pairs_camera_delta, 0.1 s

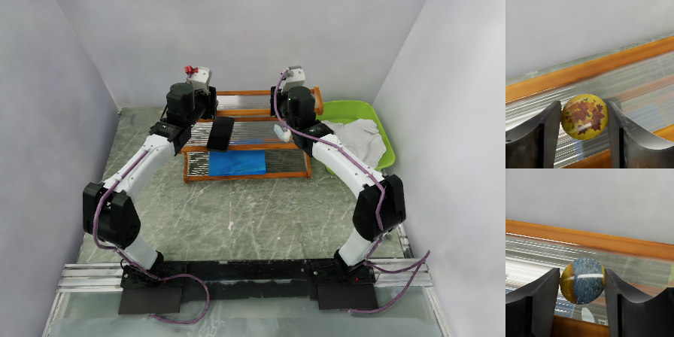R 86 -227 908, -23 -72 66, 97 -19 14, 41. L -140 -222 899, 29 -67 68, 95 26 -14, 43. Camera 956, 2 -53 -85

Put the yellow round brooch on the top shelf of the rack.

R: position x=+2 y=+0 z=-1 rotation rx=+0.5 ry=+0.7 rz=+0.2 grip=-1 | L: grip=-2
